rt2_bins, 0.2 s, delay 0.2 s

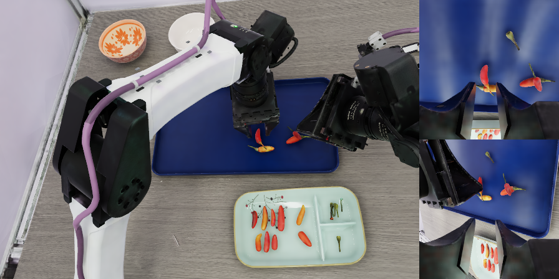R 327 -21 104, 53 54 -65, -2 -76 -65, 27. L 364 79 38, 18 3 -98, 13 -99 0, 29. Camera 0 0 704, 44 22 -87, 10 -97 -20

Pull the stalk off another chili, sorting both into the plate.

0 128 128 128 128 128 128 172 128 128 127 129 128 127 169
